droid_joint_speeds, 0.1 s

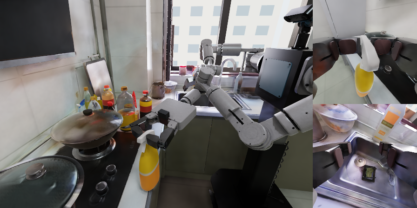R joints 0 77 149 99 80 -117 -25, 438 -560 345, 3 -84 -53, -94 -20 27, 101. L joints -137 -99 146 -80 -128 -119 107, 741 451 435, 58 79 -21, 80 -60 -1, 0. Camera 636 881 767, 8 -92 -38, -100 -9 0

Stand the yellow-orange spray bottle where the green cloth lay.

[0.00, 0.00, 0.00, 0.00, 0.00, 0.00, 0.00, 0.00, 0.00, 0.01, 0.00, -0.01, -0.01, 0.00, 0.00, 1.00]
